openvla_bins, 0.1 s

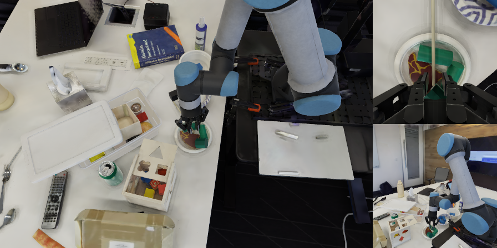R 28 15 1007, 10 60 80, 88 -42 20, 24. Camera 964, 0 -45 -89

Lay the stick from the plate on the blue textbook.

128 128 128 128 127 128 0
